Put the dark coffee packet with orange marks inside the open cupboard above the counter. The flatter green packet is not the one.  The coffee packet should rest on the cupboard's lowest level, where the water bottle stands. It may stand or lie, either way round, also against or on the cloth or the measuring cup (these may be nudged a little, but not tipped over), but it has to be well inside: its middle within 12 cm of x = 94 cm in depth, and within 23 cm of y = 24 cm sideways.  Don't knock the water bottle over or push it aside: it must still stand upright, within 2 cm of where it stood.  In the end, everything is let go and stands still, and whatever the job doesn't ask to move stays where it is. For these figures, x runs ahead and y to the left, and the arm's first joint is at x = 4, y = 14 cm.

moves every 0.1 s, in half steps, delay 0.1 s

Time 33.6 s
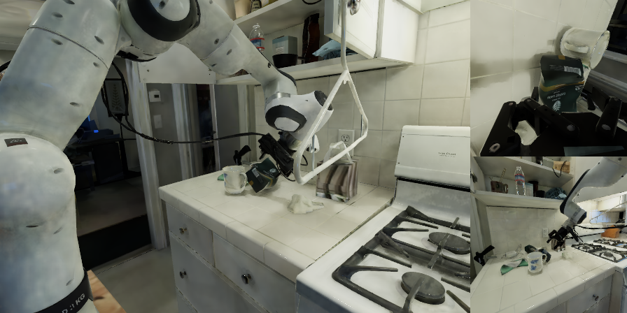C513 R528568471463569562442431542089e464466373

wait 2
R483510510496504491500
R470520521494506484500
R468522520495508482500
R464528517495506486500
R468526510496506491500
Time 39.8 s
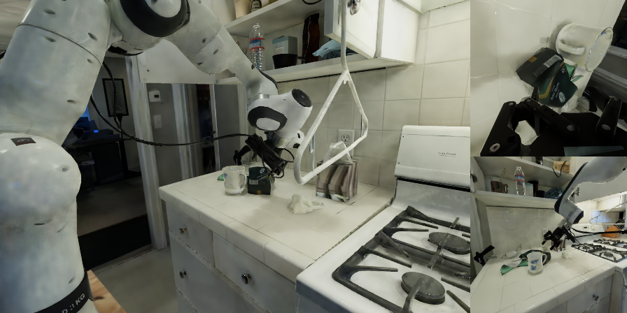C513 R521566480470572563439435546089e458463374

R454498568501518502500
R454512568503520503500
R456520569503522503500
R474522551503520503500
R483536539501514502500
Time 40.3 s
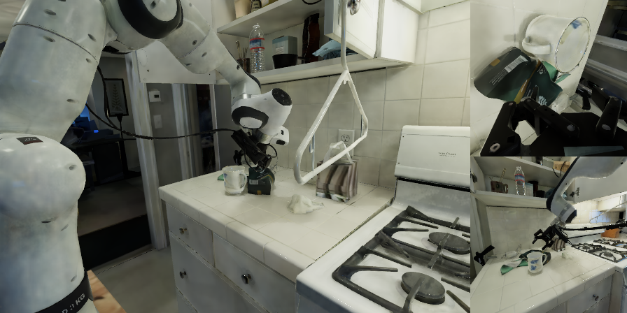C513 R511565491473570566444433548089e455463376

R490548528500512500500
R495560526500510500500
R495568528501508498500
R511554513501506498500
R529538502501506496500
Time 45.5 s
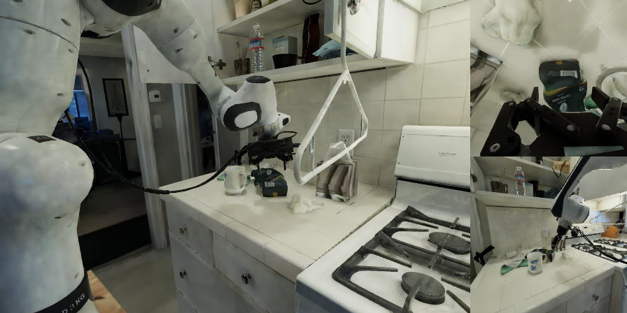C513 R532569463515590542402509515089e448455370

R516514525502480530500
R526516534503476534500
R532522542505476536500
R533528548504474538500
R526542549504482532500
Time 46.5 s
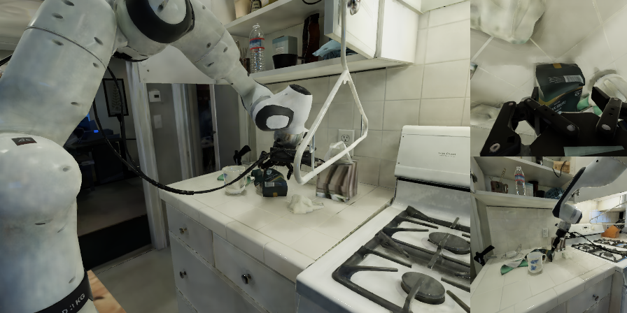C513 R535578468483589541402482497089e461466376

R497508520504498507500
R497508518505498495500
R498510516505500483500
R498516514505500472500
R492518508505500466500
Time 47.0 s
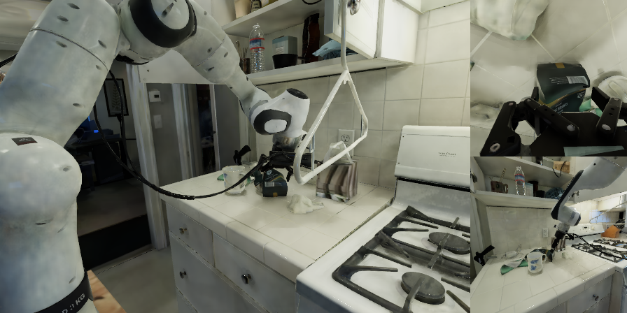C513 R535581470487590542401487496089e461467377

R489516503503500466500
R488514497504500464500
R489514493502500476500
R490514491501500488500
R494508492
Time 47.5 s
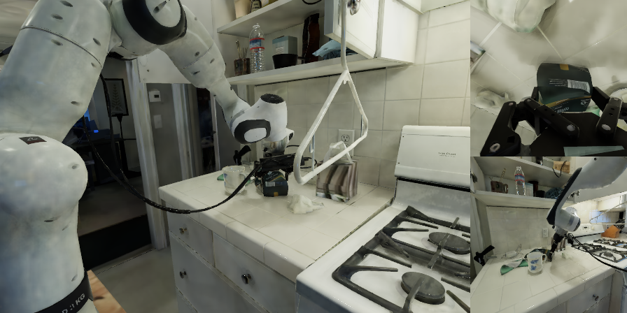C513 R535583471507590544401510496089e456465379

R495504495
R495504496
R495504496
R496504499
R496502499
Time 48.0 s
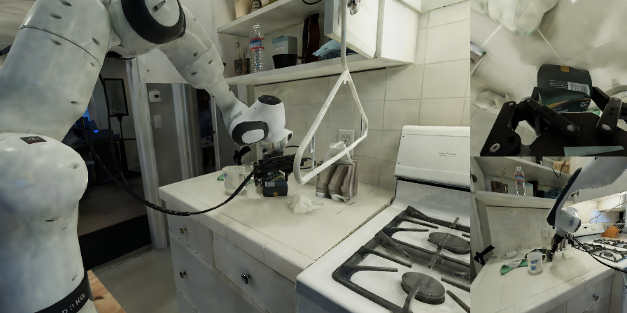C513 R535583470508590544401511496089e455464378

hold
hold
hold
hold
hold
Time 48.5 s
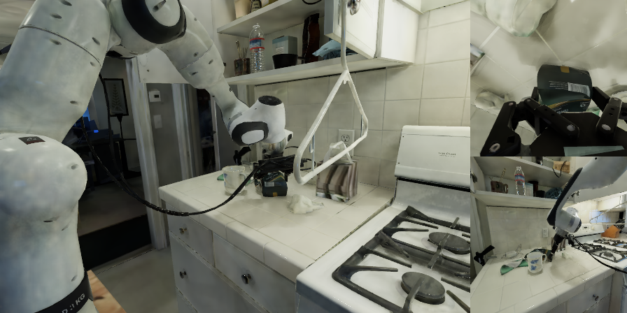C513 R534584470508589544401510496089e456464378

R499498502500500500460
R499496502500500500460
R499496502500500500460
R498502499499500502460
R498484499500500500460
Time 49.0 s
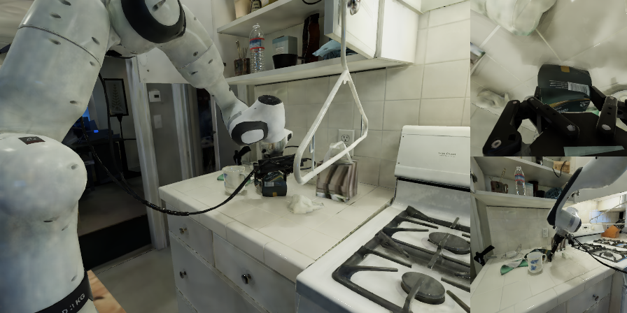C513 R534583470508589544401511496082e456464378

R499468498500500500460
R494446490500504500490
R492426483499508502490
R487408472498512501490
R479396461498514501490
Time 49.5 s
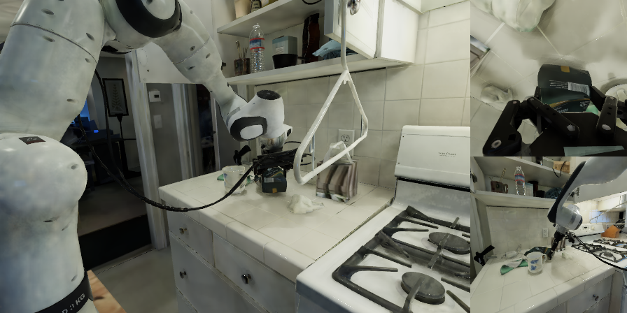C513 R534577470509589545401511498082e454461375

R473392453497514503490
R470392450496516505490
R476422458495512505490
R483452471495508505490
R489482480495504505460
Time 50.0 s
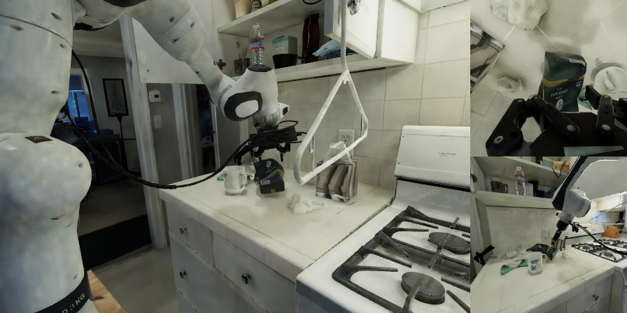C513 R531558464513588545401512506063e446452365

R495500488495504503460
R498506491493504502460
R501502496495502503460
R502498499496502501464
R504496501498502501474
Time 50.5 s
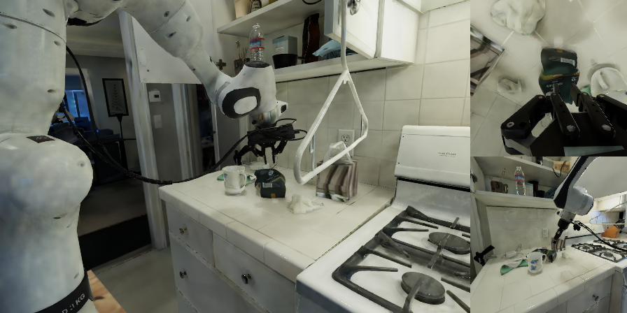C513 R530559462512589544401511506021e445451363

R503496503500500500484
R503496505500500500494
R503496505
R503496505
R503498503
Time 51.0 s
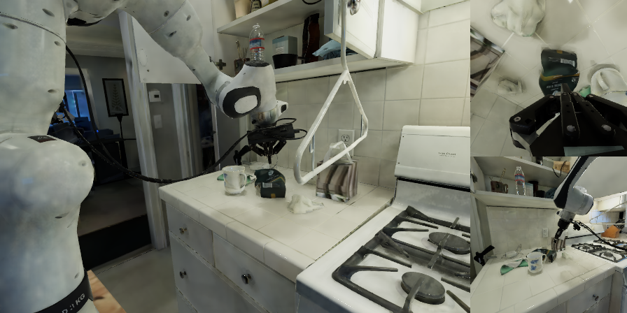C513 R530559462512590543401510507000e444451363

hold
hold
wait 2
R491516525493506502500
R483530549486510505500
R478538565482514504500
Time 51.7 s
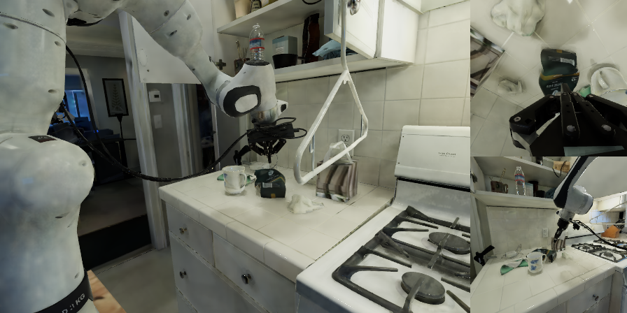C513 R529559463512590541401510508000e444452364

R479548579481516503500
R481556584479518502500
R487554579481518503500
R493558571481516501500
R500562562483514502500
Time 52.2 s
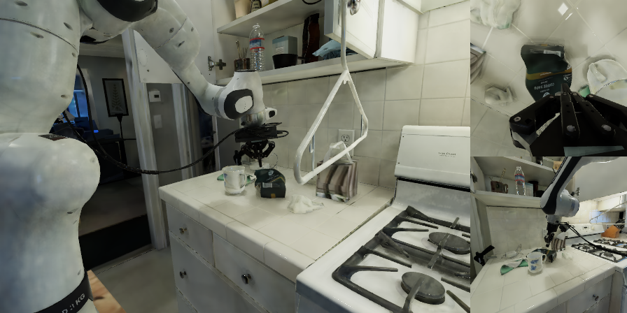C513 R522566475512595528402508516000e444457375

R505564549487510501500
R510566538494506500500
R514568526
R511568520
R519548528
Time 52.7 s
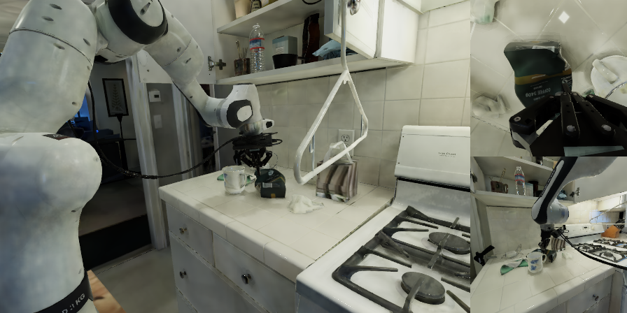C513 R521577481513597520402508520000e445465385

R528528541
R536514551507502498500
R539508556506502500500
R535510555506502502500
R533512555505502504500
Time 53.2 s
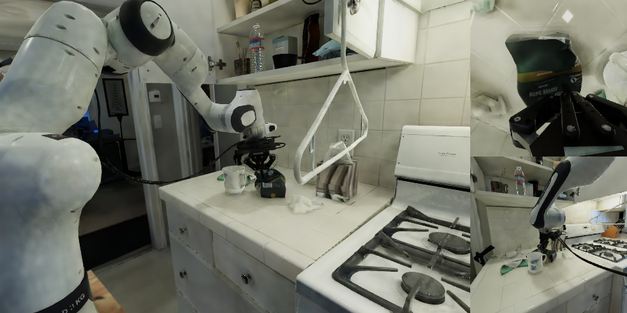C513 R526580485515597520403511520000e447470389

R533514555505502504500
R532516556505500505500
R518488546505500505514
R505460536505500505505
R496452522499506498515
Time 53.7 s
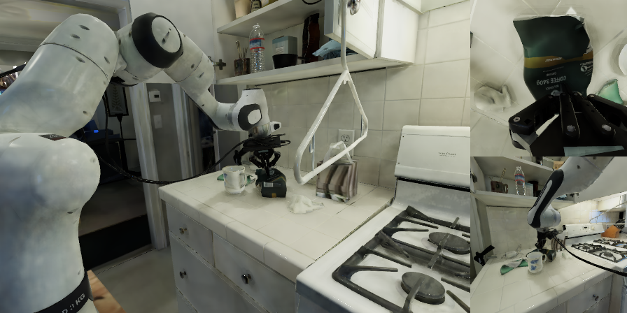C513 R531579492515597520403511520007e450475393

R492454508492512492506
R493472496480518480525
R492488492474522472515
R492502490472524467528
R498512493470524465520
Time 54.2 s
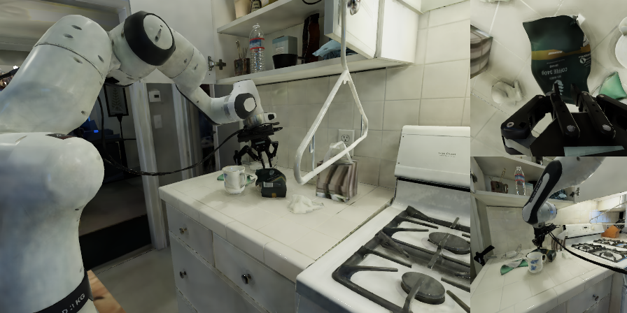C513 R531571491527596509407523527029e445475395

R506520493469524463529
R512524495469524463523
R514526495469524461528
R515528498469524461519
R514524504477518471514
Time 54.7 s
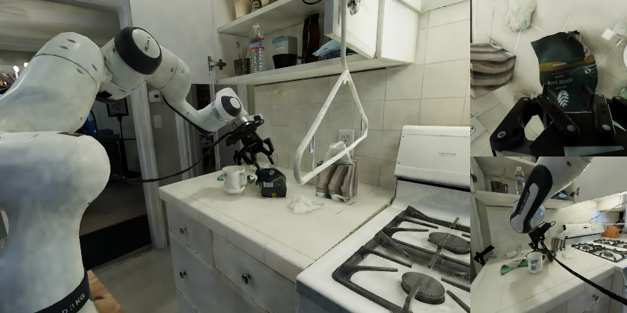C513 R530572487547587483420550533063e436482402

R514524504477516471523
R515524500475518470514
R512520501480514476513
R508522508487508486500
R507520512494502492500
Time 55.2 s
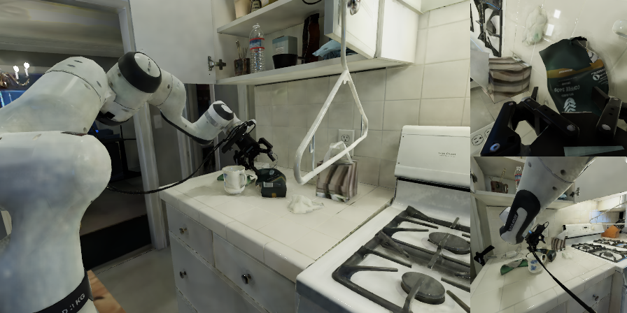C513 R531573486558574465434568533088e433494409

R508516508
R507514504
R503514503
R501516502
R501514502
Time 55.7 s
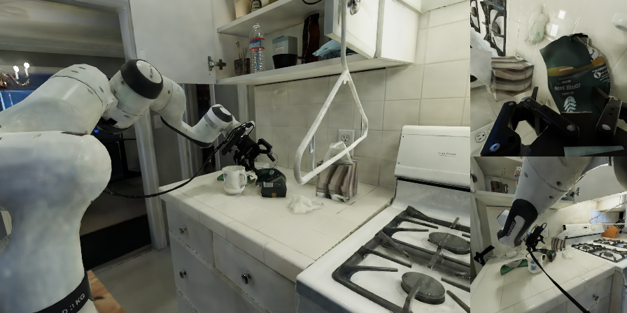C513 R532574487560571463437571533088e433498410

R501512502
R499506502
R498504501
R496502501
R494502500
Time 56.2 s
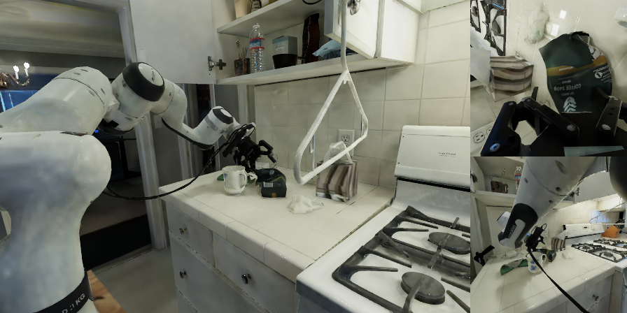C513 R533575487561570463437571532088e434499410

R494502500
R494502500
R496500499
hold
hold
hold
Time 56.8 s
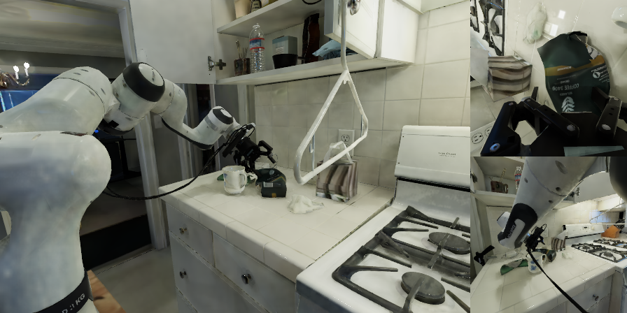C513 R533576487560571463437570532088e434499410

hold
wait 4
R499502498
R499502498
R503510505
R509516511
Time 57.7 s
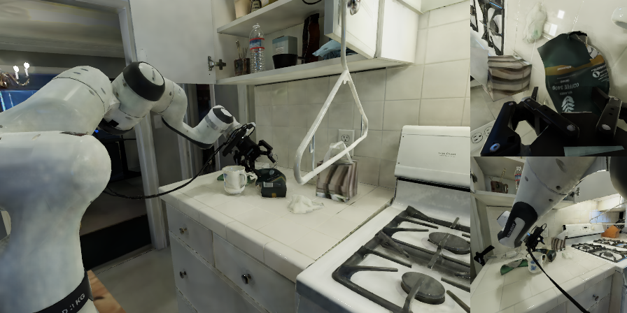C513 R532576487560572464436570532088e434499410

R519516522506496502500
R528514533512494501500
R537512541516490502500
R541512548520486501500
R540514550522486502500
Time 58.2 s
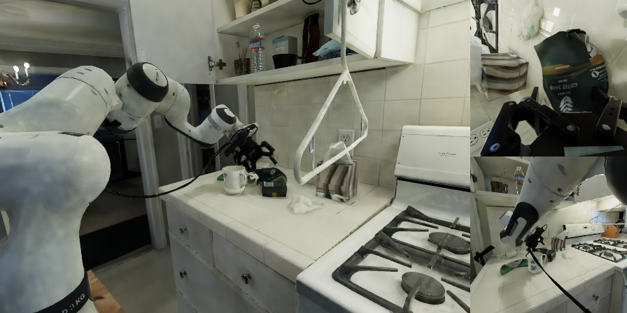C513 R535577489558575468434566534088e436499410

R538512550522486502500
R527510538516488500500
R515506527511492499500
R495498509506494500500
R478490496506496500500
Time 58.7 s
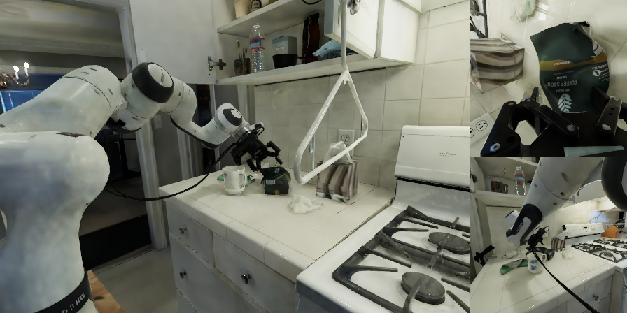C513 R540578494558578477431562537088e439499409

R467492483499502502500
R462494471495506505500
R463500467492510506500
R468504466490510506500
R474506472493510504500
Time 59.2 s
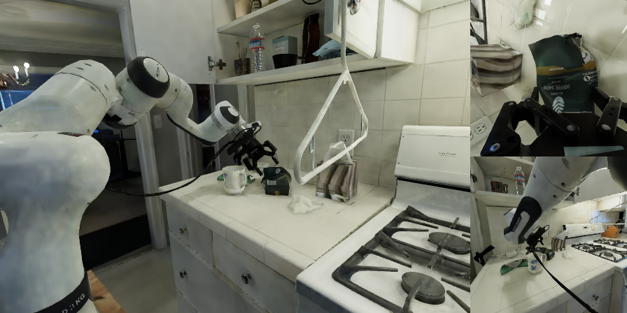C513 R534577491555580474429560537088e437496409

R478506475493510502500
R481504478495510503500
R480502480495508503500
R482502483496508501500
R485500488496508501500
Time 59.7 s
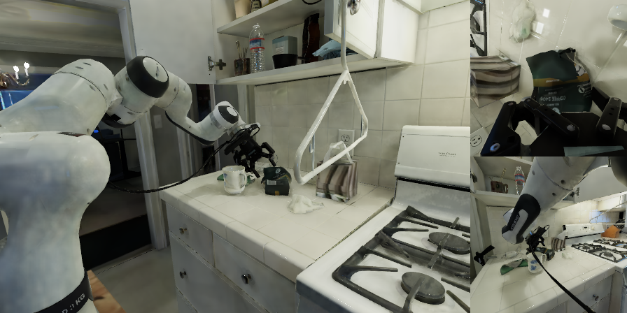C513 R532578487551580469429560537088e437495409

R490500491498506499500
R495498496
R496498499
hold
hold
hold
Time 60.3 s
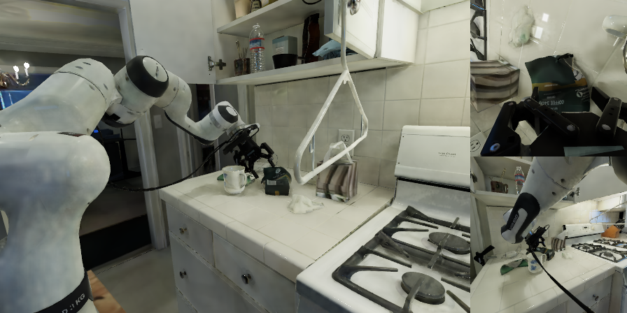C513 R530579486549580467429559538088e437495409

hold
hold
hold
R504498499
R504498499
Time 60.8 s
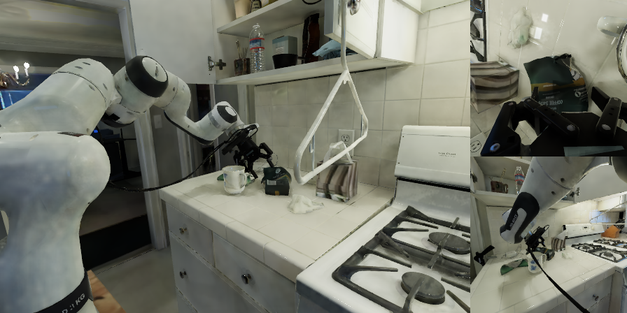C513 R529579486549580467430559539088e436495409

R504498499
hold
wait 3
R506518502495496496500
R510534503489494495500
R516548500489494495500
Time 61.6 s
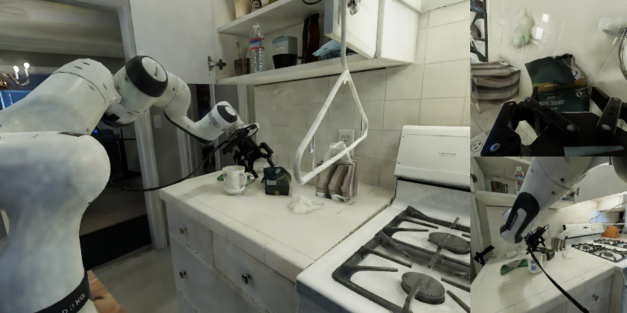C513 R530579486550580466430560539088e436496409

R525556499491494495500
R535542499495494495500
R541526501497494495500
R545512508501494496500
R544504514503492497500
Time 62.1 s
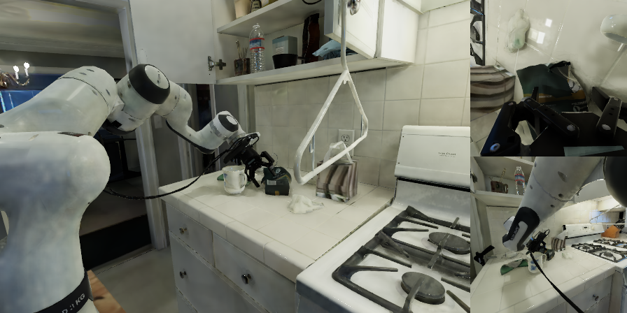C513 R531587482550578462430562536088e437500410

R546490521507482496500
R550478524514472495500
R550472522516464496500
R542468512517462498500
R536464506516462500500
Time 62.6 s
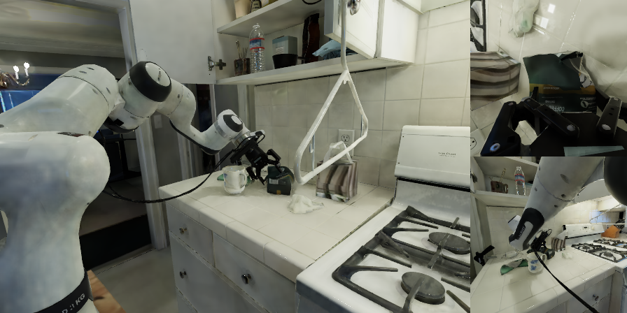C513 R539585486556578472429562533088e438498409

R529464502518462503500
R526468503519460507500
R526472505520460512500
R527478507522460516500
R525480513525462523500
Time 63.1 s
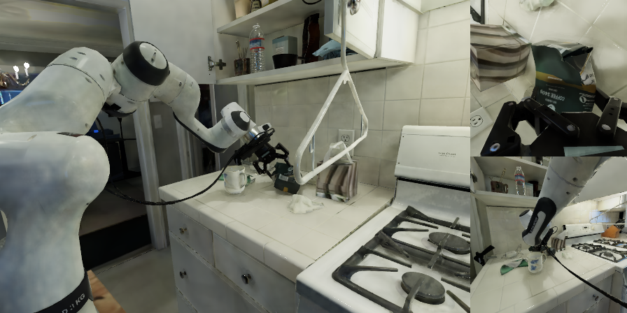C513 R548579488558581495422558523088e441487404

R522480516526464526500
R520476520525468523500
R513476520524472519500
R503480519517478513500
R499484518516480511487
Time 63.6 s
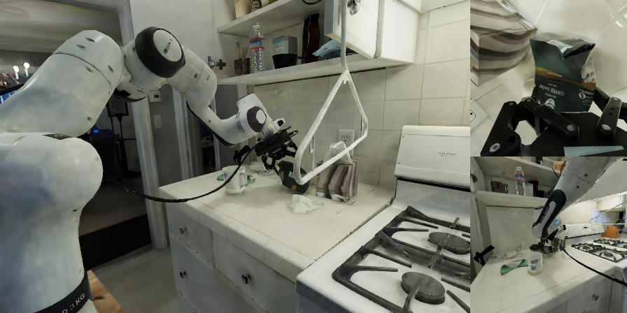C513 R554577489548587512413546517088e451482397

R499484518516482511487
R502484515516482511489
R509480513516482511500
R513478512516482509500
R509478511513486506487
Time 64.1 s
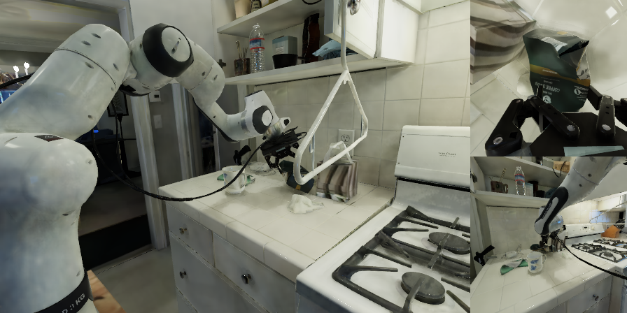C513 R555576490539590521408537513075e456480394

R507480512510488503487
R502482515508490500489
R498484516508492500500
R500484516509494498500
R502482515507494498500
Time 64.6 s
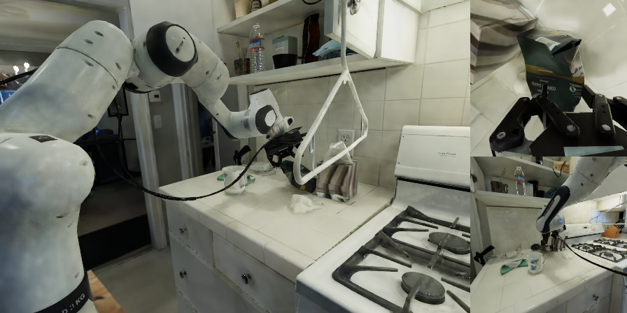C513 R556576490537590523407535511062e458480392

R504486509507496498500
R503490503
R500496500
hold
R495504496
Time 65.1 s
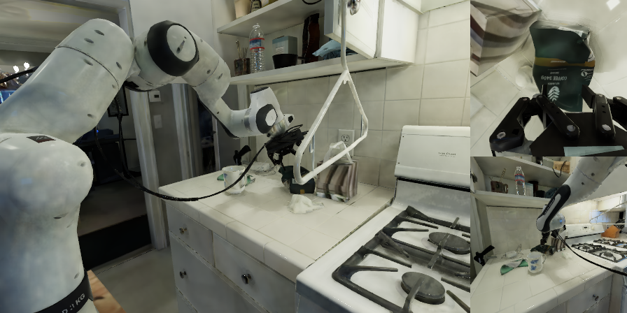C513 R557573492538589527407536510062e459479391

R495504496499500502489
R497502497498500501489
R499500498498500499491
hold
hold
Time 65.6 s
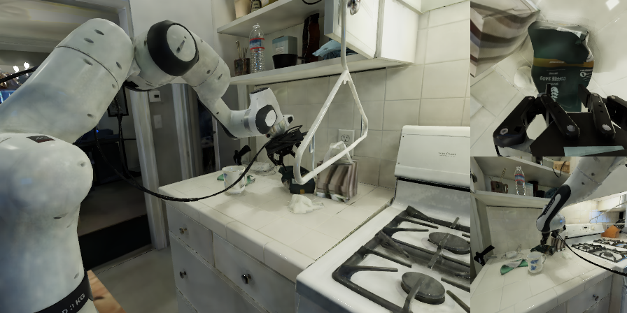C513 R556574492537589527407536510050e459479391

hold
hold
hold
hold
hold
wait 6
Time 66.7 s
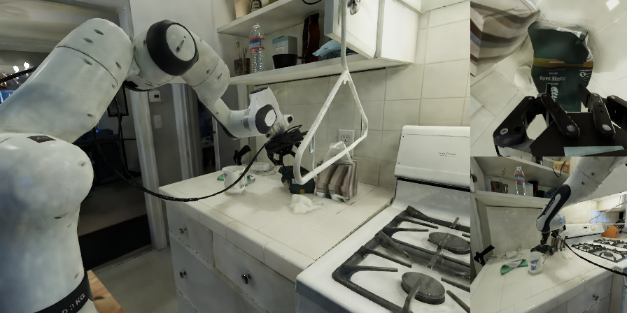C513 R556574491537589527407536510050e459479391

hold
hold
R528498503497490497487
R558494507494480492487
R586492513492472490476
R604492520493468488486
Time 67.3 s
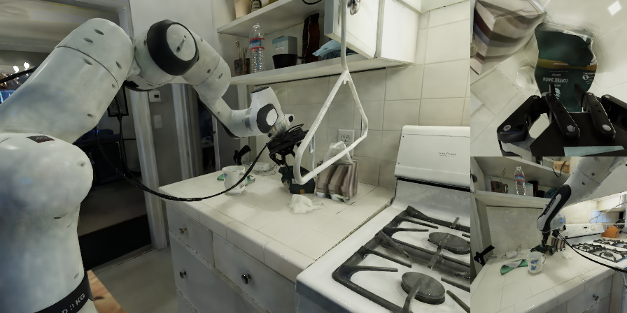C513 R559573490538589526408538504038e460480391

R612498528493466488474
R615504533493466488483
R612512539495468488476
R607518539497470489483
R581540537500478492492
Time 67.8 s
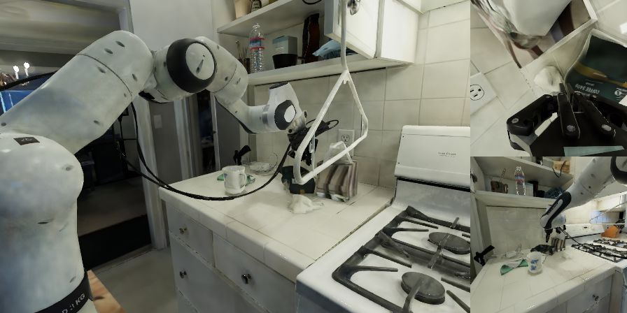C513 R575571490538588527412544482004e469489390

R556558532504488495500
R536572528505494497500
R524576525507496498500
R505552520508504500500
R491528512508510502500
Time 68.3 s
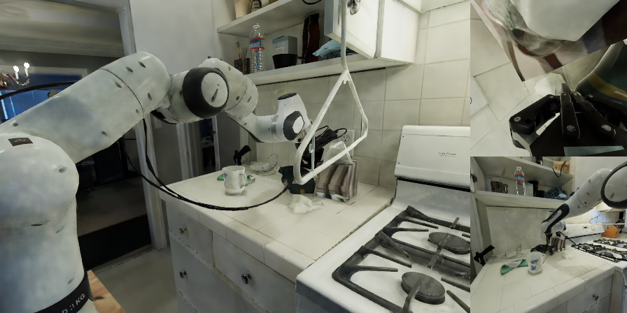C513 R581581492538589527414544474000e474500392

R476508506509518505500
R461498500509522505500
R451496491507524506500
R445496483506524508500
R442496478506524508500
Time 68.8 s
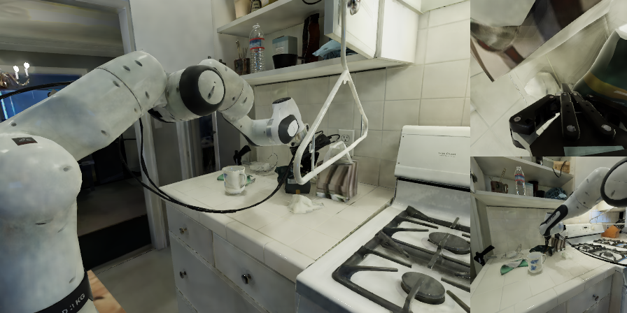C513 R575584493537590525411542483000e472498393

R442496476506526508500
R441498474504526507500
R440498476504526507500
R459468483505518505500
R478438488505512504500
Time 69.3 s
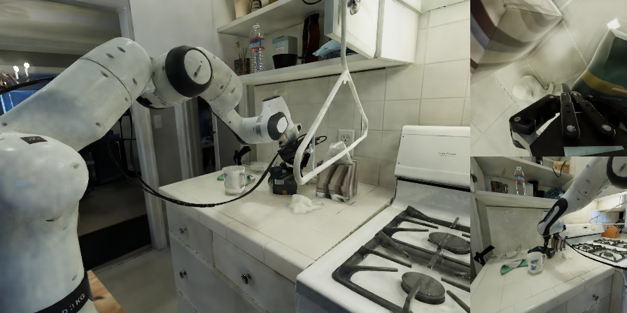C513 R564583490535591520407537495000e465489394

R486422492504512499514
R483418493501514498507
R462442496492524490529
R442466501486532482520
R426488507483538477540
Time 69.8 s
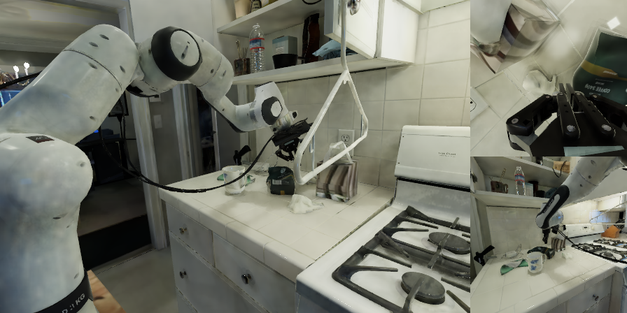C513 R561570489540590516408540503014e459482393

R418498511484540475535
R425502511485542473540
R435502509483542471540
R447512511485538471540
R458520516488532474532
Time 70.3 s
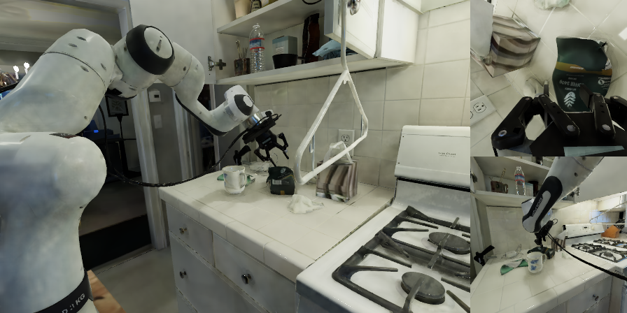C513 R545567488554584492418554518061e444481399

R475524522492524477523
R487528524495516482514
R496530524496512484500
R498530522497510489500
R498528522497508489500
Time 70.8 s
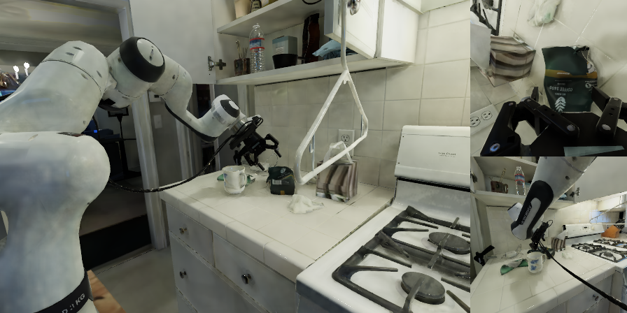C513 R538571488560577479427564525089e437486404

R496526524498506491500
R493524525498506491500
R491524525498506491500
R494522523498506491500
R498520524498504491500
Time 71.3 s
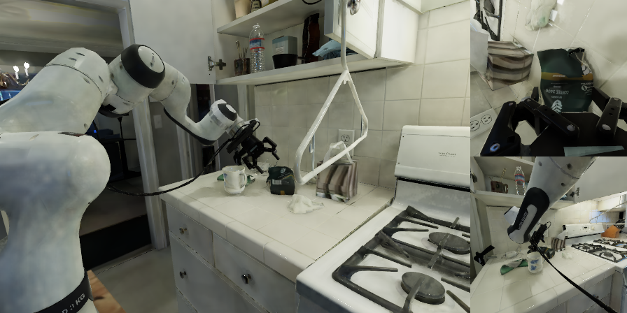C513 R536573488561575475430566527089e436489406

R502518523500502494500
R504516522
R504514522
R503514519
R502514521
